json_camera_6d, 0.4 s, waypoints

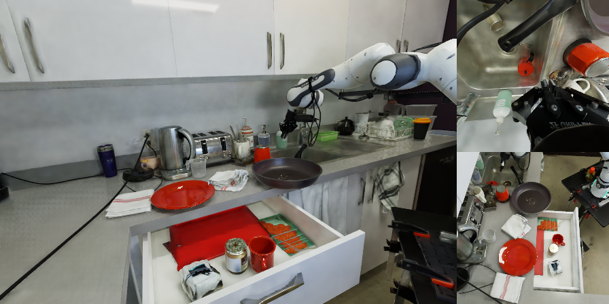R 333 -95 1204, -24 83 51, -88 4 -47, 12. Camera 381, -7 -97 -25
{"arm": {"position": [0.333, -0.095, 1.204], "rotation": [0.405, 0.564, -0.720, -0.883, 0.038, -0.467], "gripper": 0.012}}

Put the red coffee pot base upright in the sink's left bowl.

{"arm": {"position": [0.188, -0.095, 1.118], "rotation": [0.553, 0.568, -0.610, -0.812, 0.203, -0.548], "gripper": 0.012}}
